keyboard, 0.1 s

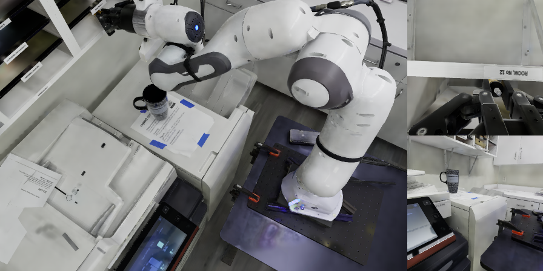R -301 606 689, -82 32 48, -50 0 -87, 20. Camera 1020, 0 90 43, 100 0 0

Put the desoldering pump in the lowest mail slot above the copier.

> x19
